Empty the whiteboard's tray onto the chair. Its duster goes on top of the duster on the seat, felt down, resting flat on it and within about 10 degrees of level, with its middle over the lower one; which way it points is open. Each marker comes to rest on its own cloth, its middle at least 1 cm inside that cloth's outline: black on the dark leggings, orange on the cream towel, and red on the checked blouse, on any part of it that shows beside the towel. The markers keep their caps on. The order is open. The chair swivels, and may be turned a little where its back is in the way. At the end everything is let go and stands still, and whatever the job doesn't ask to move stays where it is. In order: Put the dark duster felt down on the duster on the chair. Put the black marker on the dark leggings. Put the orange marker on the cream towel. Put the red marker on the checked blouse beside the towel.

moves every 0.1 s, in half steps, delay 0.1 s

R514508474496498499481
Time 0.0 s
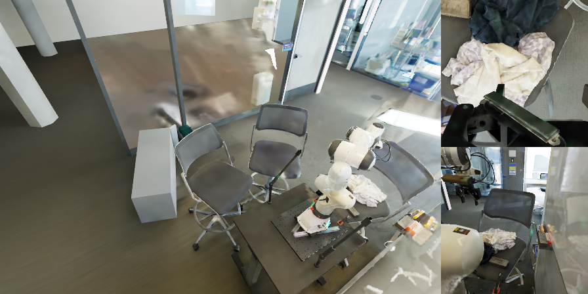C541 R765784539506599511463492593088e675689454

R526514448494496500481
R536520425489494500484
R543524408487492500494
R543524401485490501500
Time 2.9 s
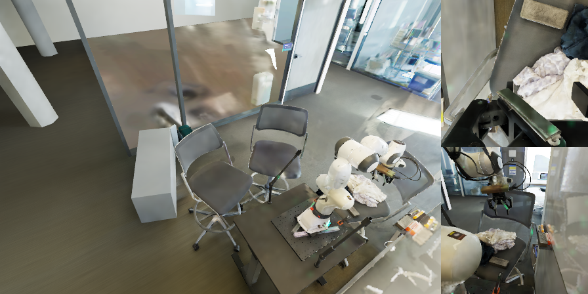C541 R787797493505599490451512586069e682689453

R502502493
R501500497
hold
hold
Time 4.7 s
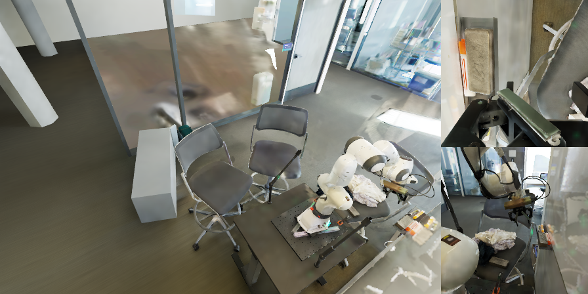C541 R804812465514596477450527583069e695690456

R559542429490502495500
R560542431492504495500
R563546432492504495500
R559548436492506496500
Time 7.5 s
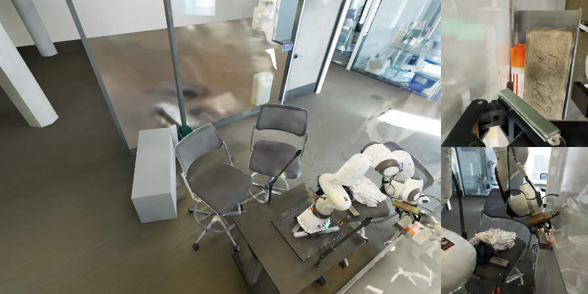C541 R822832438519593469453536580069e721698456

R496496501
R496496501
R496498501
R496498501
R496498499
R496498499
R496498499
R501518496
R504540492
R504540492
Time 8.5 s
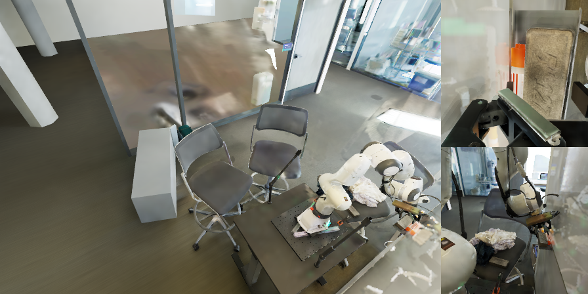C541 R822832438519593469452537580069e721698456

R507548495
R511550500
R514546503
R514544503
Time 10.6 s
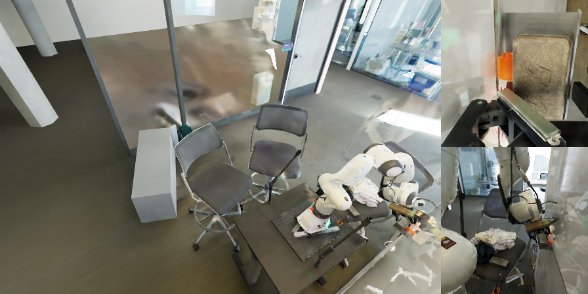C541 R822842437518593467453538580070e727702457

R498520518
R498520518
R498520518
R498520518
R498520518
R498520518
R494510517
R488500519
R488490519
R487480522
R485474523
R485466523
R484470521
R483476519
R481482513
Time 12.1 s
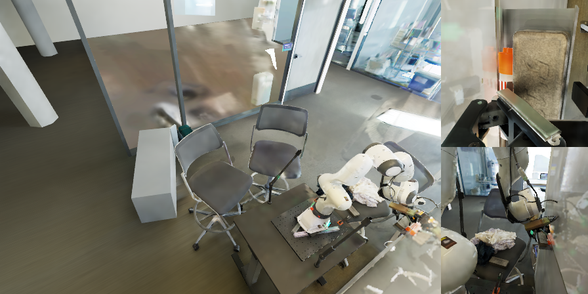C541 R822839439520593468453538580070e726701457

R483486511
R483488511
R483490511
R484494508
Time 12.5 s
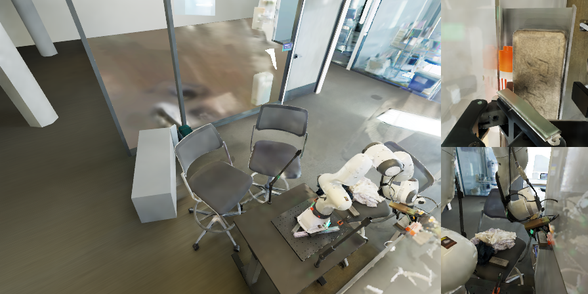C541 R822838439520593468453538580070e725700457

R486498507
R487504505
R488510502
R490512502
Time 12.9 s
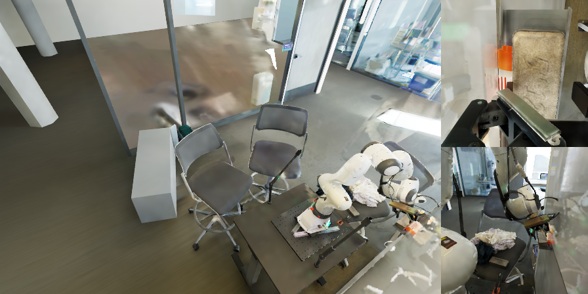C541 R821836440520593469453537580070e722699457

R490514502
R492516501
R492516501
R492516501
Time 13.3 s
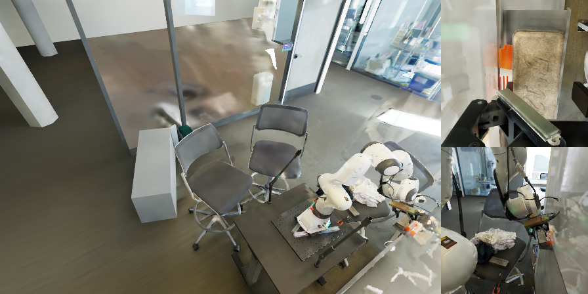C541 R821835440520593469453537580070e722698457

R492516501
R493514498499500504460
R496512495499500504460
R497512497499502504460
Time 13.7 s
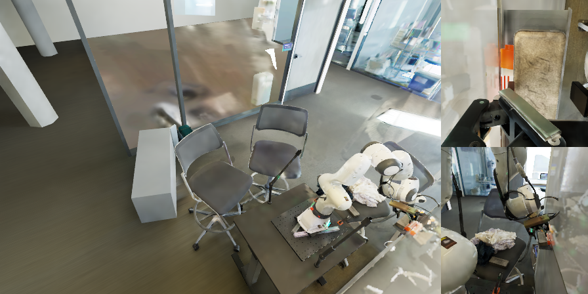C541 R821834440520593469453537580062e722698457

R492518503499502504460
R491518505501502504460
R491512505501502504460
R493492505499502504460
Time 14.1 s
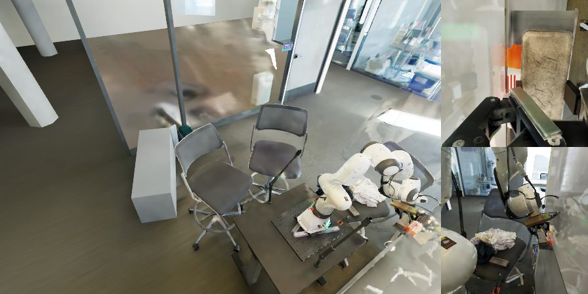C541 R822833439521593469453538580050e721698456

R492470503
R494442502
R497422503
R500434500
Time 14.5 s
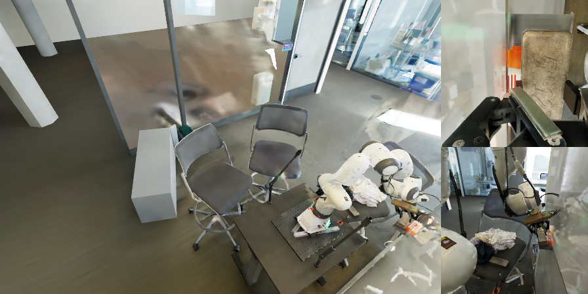C541 R820830439518593468453536580050e718697456

R504454494
R508476482
R513490476
R517496477
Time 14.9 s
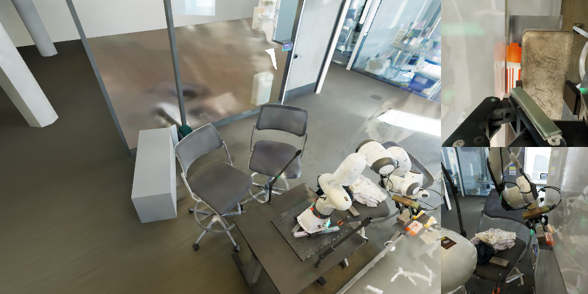C541 R819823442518593469452536580050e712694456

R519496476
R518496480
R519496487
R516500492
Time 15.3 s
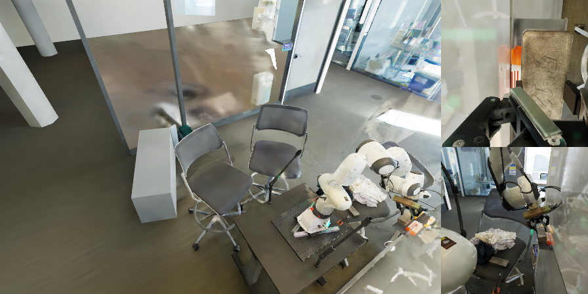C541 R819823440518593469453536580050e712694455

R514502497
R508506499
R506506500
R502504499
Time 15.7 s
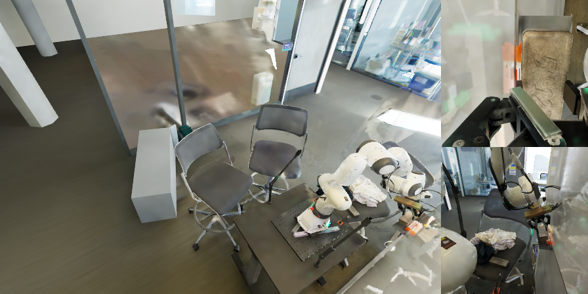C541 R820822439518593468453536580050e713694455

hold
hold
hold
hold
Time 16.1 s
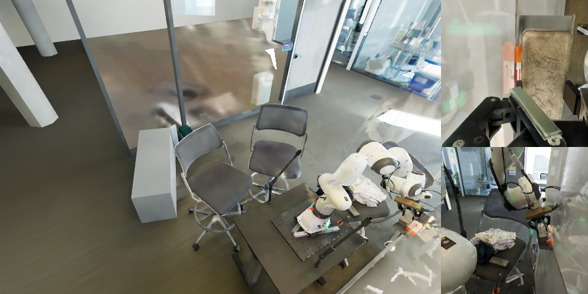C541 R821823439518593468452537580050e714695455

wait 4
R473502520504502501490
R451504539510506503490
R428508558512508504490
R436504551511508502490
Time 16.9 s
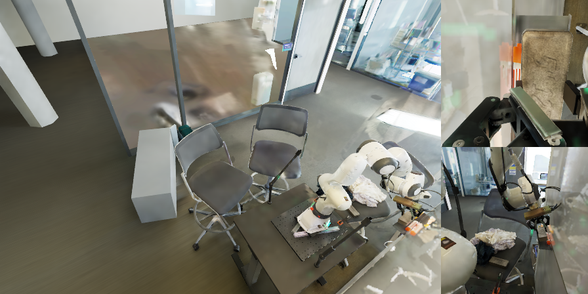C541 R819824440518593469453536580050e713694455

R427502557512508504490
R420500561512510504490
R411504571515510505490
R425500557512508504490
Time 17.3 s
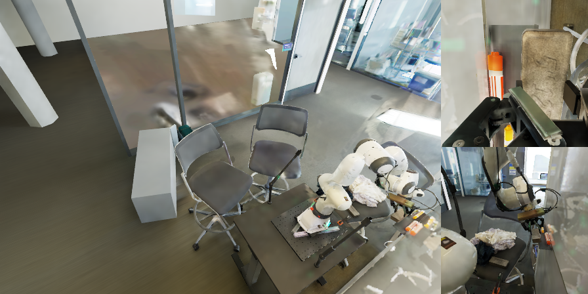C541 R813825446516595472454532583050e709693455

R421504559513510506490
R420508559513512506490
R410512567515512507490
R426510555513510506490
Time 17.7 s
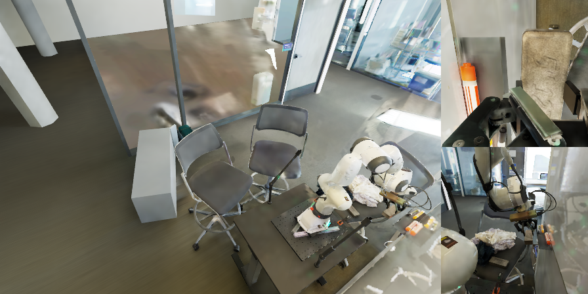C541 R802827455513596477457527586050e704691456

R426514555513510506490
R424520555515512505490
R417528564517512505490
R432522553512510504490
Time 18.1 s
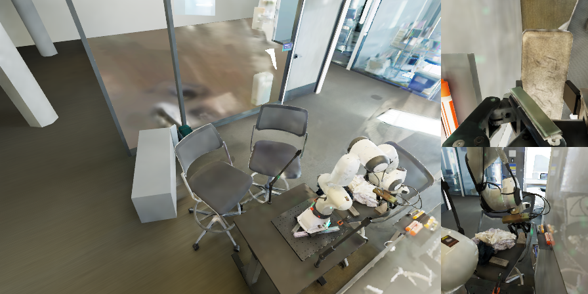C541 R794830462510598481460521589050e700691456

R432526553513510506490
R431530555515512505490
R425538562517514506490
R439530548515512505490
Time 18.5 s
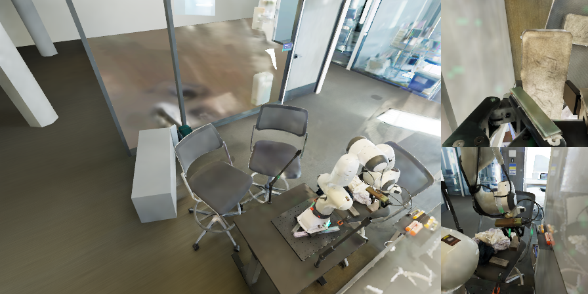C541 R785835469507599486463515592050e699690457

R437534549515512505490
R436538551515512505490
R428546560515514507490
R443538549513510506490
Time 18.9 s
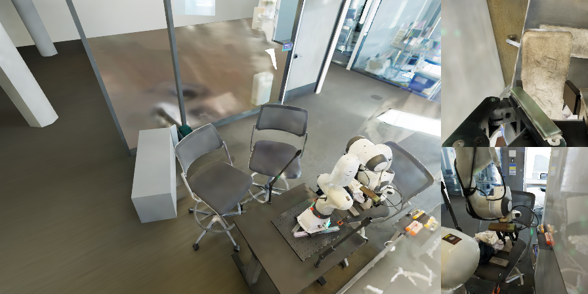C541 R779839474505600492466509594050e699690457

R444546546511510507490
R446554545513510506490
R444562546513510506490
R454568536508506505490
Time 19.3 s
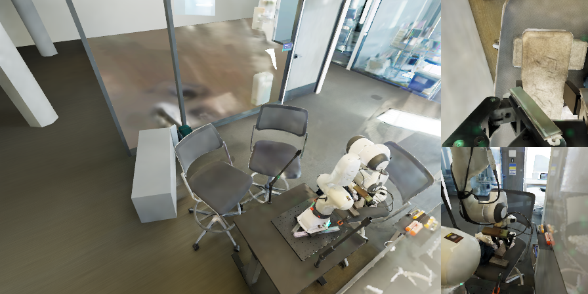C541 R770846481502600498472502596050e702691460

R468566522504504505490
R481562511
R488554507
R490546508
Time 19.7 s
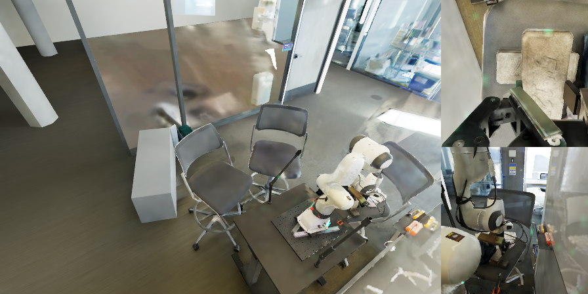C541 R766854484501600501474499597050e709693463

R495536508
R498530507
R500528506
R499526504
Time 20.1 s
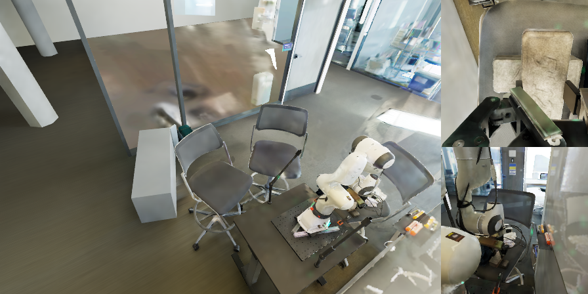C541 R765858485501600501474499597050e714696466

R499528504
R501524502
R501520502
R503514501
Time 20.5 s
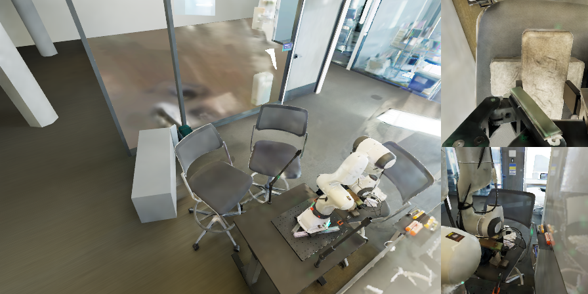C541 R764861485501600501474499597050e717697467

R503510501
R500508500
R500506500
R500506500
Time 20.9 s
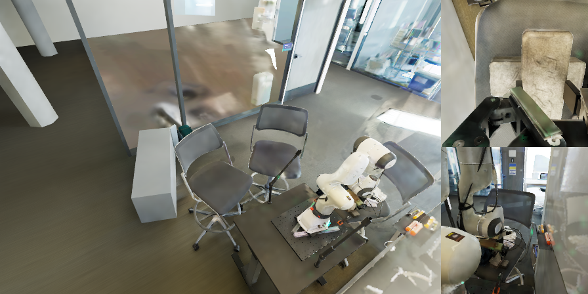C541 R765862485500600501474499597050e718698468

R500504500
hold
hold
hold
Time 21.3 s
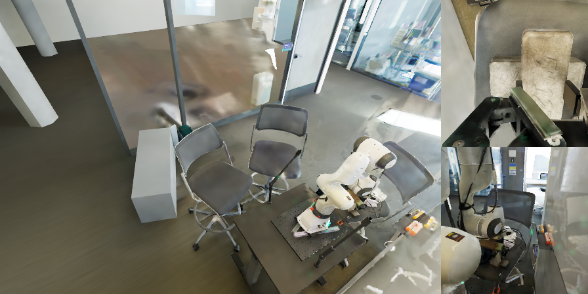C541 R765862485500600501474499597050e719698468

hold
R498500501501500502514
R498500501501500502513
R500452500501500502513
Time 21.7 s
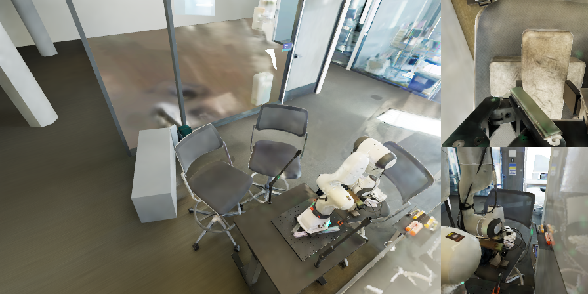C541 R765862485500600501474499597050e719698468

R499404498500500500506
R528370483498498494500
R552348468496494489500
R566368454494494483500
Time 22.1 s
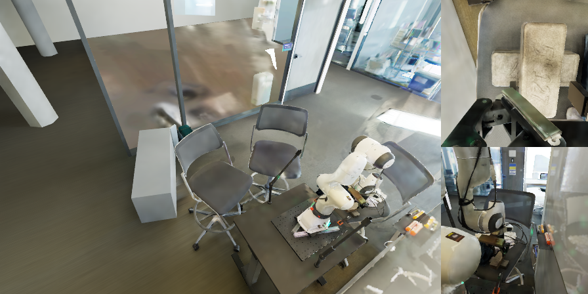C541 R768854485499600501472499596063e712695465

R570398447494494483500
R569428443492494484500
R549456454492496490500
R553464457492494490500
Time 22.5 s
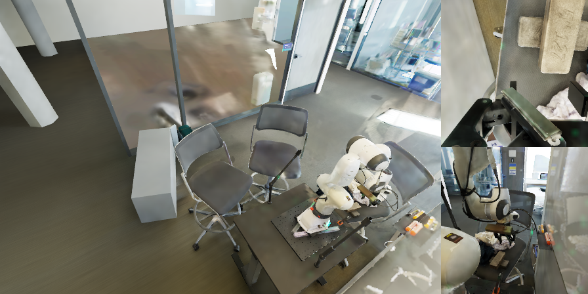C541 R779840480508600499468503595062e700691458

R559462457491492488500
R571458450491490486500
R558464455491492488500
R562466454491492488500
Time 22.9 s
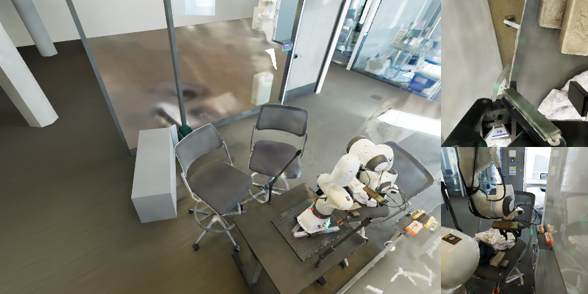C541 R787836475513599497466507594062e700691457

R564466455490490489500
R574462452489490487500
R561470458492492490500
R565470457491492488500
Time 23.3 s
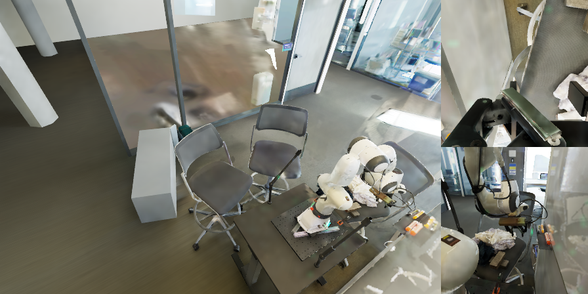C541 R798830469520598494463513592062e701691456

R569470456491490488500
R580466451491488486500
R567472461491490488500
R572482459493492488500
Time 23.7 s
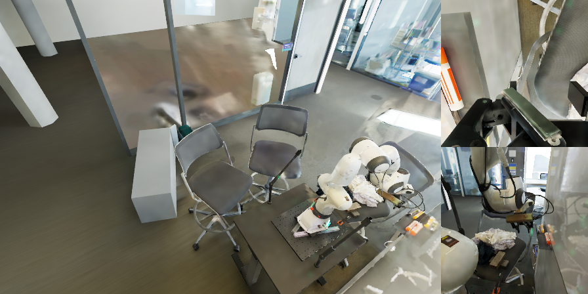C541 R807826464525597492460517590062e703691456

R577488459494492489500
R588492455494492489500
R574496462495494491500
R577508465495496493500
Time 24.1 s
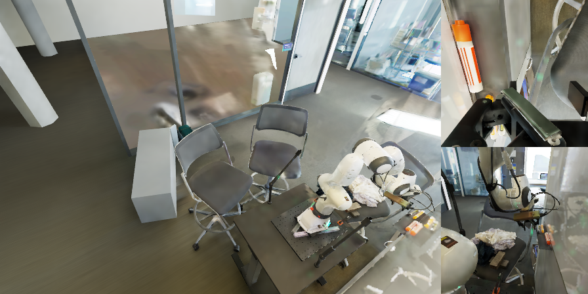C541 R818824458529595491458522588062e708693456

R582518468
R592524466
R577520472
R580516492
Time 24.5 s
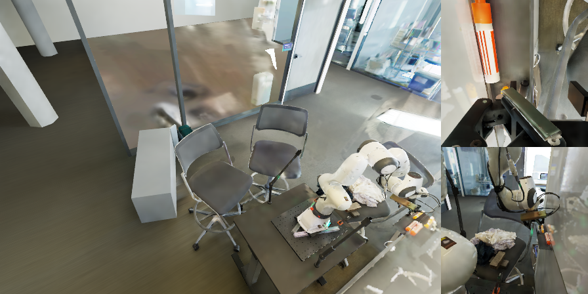C541 R828826454531595490457523587062e716696457

R581510513
R564504519
R556500526
R548498527
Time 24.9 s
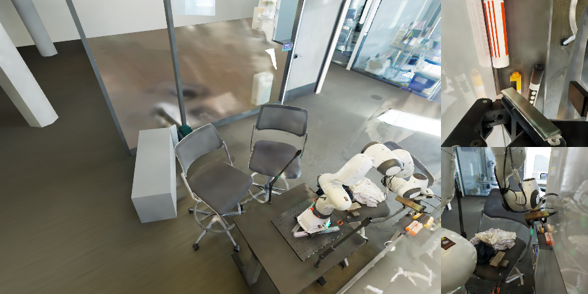C541 R837828454532594490457524587062e724700458

R535494519
R536492523
R537494525
R535494526
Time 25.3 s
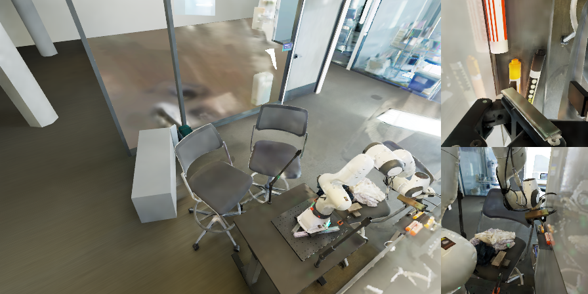C541 R843829457532594490456524586062e728702459

R527494522
R525494521
R521494518
R520494518
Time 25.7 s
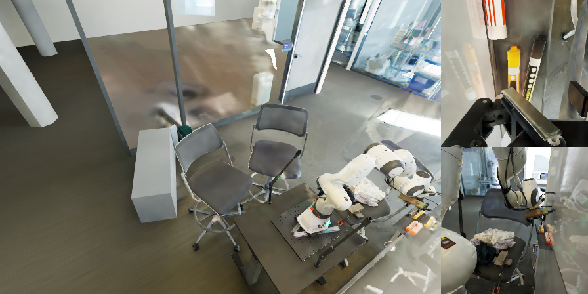C541 R846829459532594490455524586062e730704460

R520494518
R520494518
R520494518
R514494516
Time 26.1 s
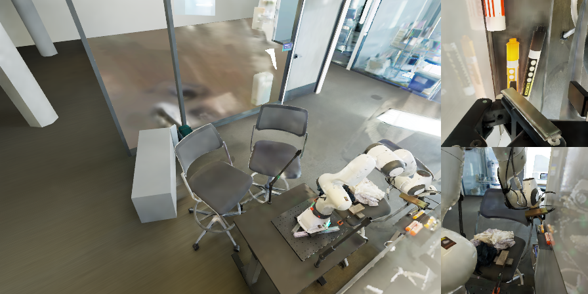C541 R849829461532594490455524586062e731705460

R511494513
R505494509
R503494508
R502494506
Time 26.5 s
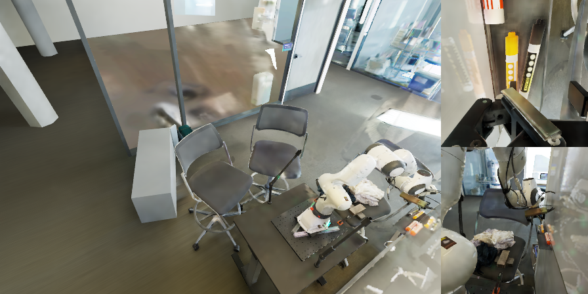C541 R850829462532594490455524586062e732706461

R502494506
R502492506
R502494506
R503494501
